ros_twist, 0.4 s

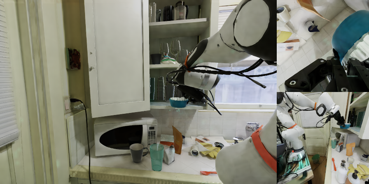R 486 -274 413, 60 -28 -75, 79 35 51, 12. Camera -83 414 569, 86 -50 -10, -50 -86 -2

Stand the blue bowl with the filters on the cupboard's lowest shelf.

twist: {linear: {x: 0.000, y: 0.000, z: 0.000}, angular: {x: 0.00, y: 0.00, z: 0.00}}
gripper: {position: 0.012}
